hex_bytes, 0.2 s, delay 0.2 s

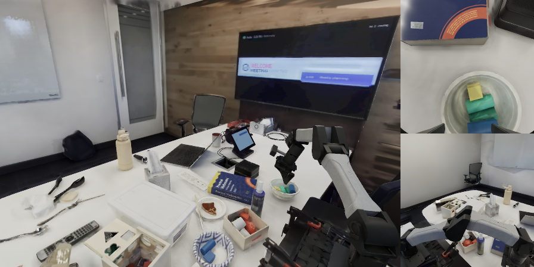R 467 552 873, -31 94 14, 42 0 91, 66. Camera 669, 1 34 94, 100 -3 0

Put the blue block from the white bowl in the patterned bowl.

8057FA7FF8077FD8021BE
